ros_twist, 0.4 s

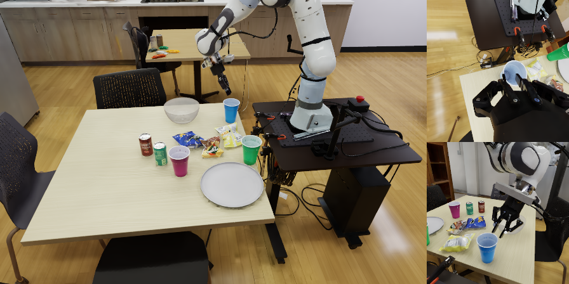R 345 -251 157, -41 32 -85, 26 94 23, 33. Camera 578 1133 859, -9 -80 -60, -99 11 0

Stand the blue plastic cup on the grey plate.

twist: {linear: {x: -0.027, y: 0.021, z: -0.054}, angular: {x: 0.01, y: -0.01, z: -0.01}}
gripper: {position: 0.032}
